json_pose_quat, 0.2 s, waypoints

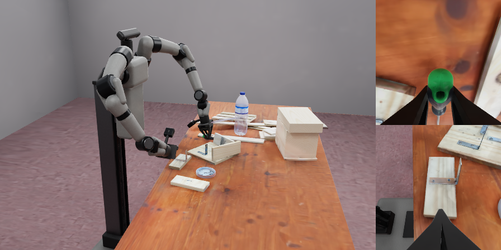R 279 -136 99, -1 85 -53, 100 1 -1, 0. L 330 300 31, 24 0 -97, 0 100 0, 25. Camera 923 -1647 847, -33 88 -34, 94 35 0
{"right": {"position": [0.279, -0.136, 0.099], "rotation": [0.346, -0.617, -0.621, -0.338], "gripper": 0.000}, "left": {"position": [0.330, 0.300, 0.031], "rotation": [0.120, 0.001, 0.993, 0.000], "gripper": 0.025}}

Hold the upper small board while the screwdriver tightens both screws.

{"right": {"position": [0.279, -0.136, 0.098]}, "left": {"position": [0.326, 0.295, 0.024], "rotation": [0.098, 0.001, 0.995, -0.004], "gripper": 0.013}}
